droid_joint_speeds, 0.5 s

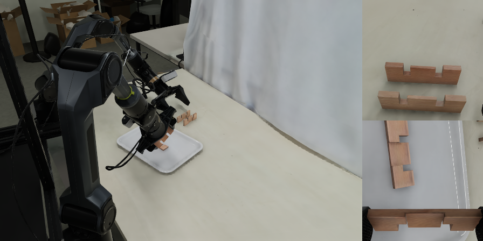R joints 45 100 -43 21 -2 -84, 283 -24 89, 45 43 -78, 80 18 57, 74. L joints 10 133 -69 93 -59 -37, 444 173 49, 35 -81 -47, -92 -40 0, 88. Camera -21 -738 656, 39 74 -55, 89 -46 0

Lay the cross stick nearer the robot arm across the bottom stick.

[0.00, 0.00, 0.00, 0.00, 0.00, 0.00, 0.66, -0.08, 0.15, -0.06, -0.14, 0.04, 0.08, 0.11]
